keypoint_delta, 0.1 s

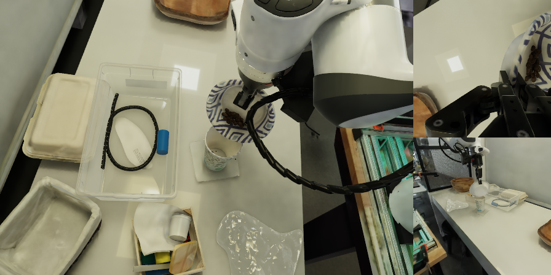R 173 502 382, 18 93 34, -46 38 -80, 11. Camera 751, 14 88 46, 99 -15 0

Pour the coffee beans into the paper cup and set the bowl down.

R483508479516485516522488526
